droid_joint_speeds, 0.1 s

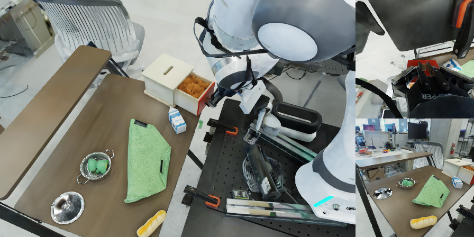R joints 30 35 -47 -145 128 152 -120, 393 -207 54, 41 -9 -91, 21 98 0, 24. Camera 268 421 794, 23 -55 -80, -93 -38 0

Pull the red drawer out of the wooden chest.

[0.01, 0.00, -0.02, 0.00, -0.01, -0.01, 0.01, 0.99]
